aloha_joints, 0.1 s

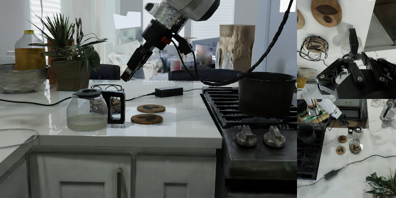R joints -7 9 8 -113 42 142 -70, 686 72 149, 40 43 -81, -66 75 6, 27. Camera -112 653 295, 75 -62 -21, -64 -77 1
[-0.127, 0.153, 0.135, -1.969, 0.730, 2.476, -1.215, 0.32]

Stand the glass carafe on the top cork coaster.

[-0.115, 0.133, 0.136, -1.994, 0.689, 2.506, -1.244, 0.32]
